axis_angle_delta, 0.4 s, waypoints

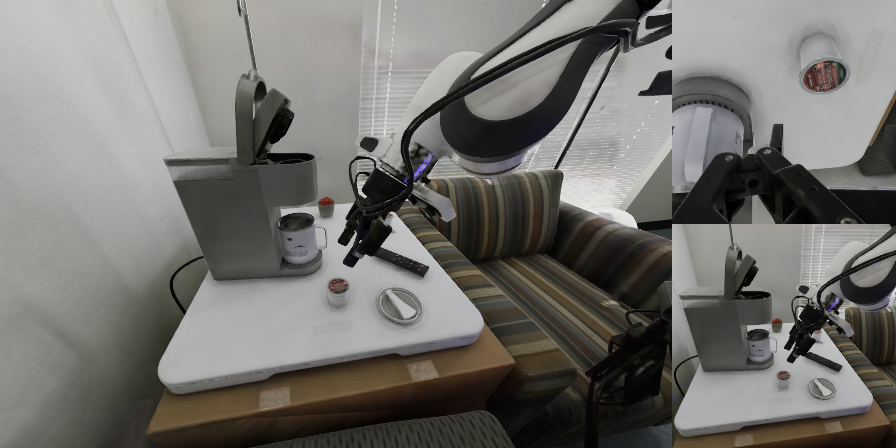R 628 182 123, 24 48 -85, -82 57 9, 73. Camera 393 409 375, 65 -57 -50, -67 -75 -2

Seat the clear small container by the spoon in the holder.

position: -0.5 1.0 -2.7; rotation: -0.23 -0.70 0.67 7.3; gripper: 7.2
